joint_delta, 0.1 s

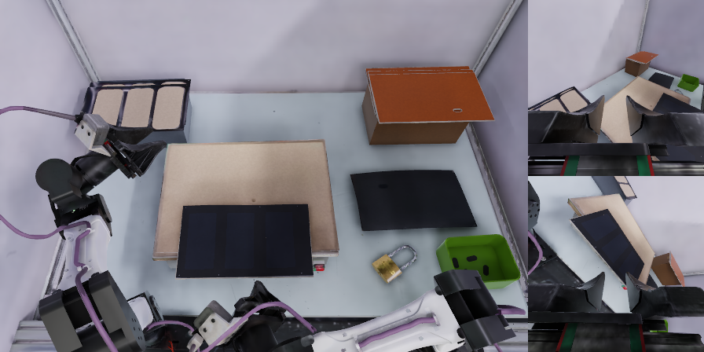R joints 109 101 78 -41 71 21, 37 81 202, 86 44 -28, 50 -59 63, 42. L joints 28 66 36 52 71 -22, 317 289 313, 71 -69 14, -70 -71 0, 42. Camera -169 34 937, 54 3 -84, 4 -100 -2

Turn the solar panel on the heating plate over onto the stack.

R504510494600519393499 L500500500500500500499
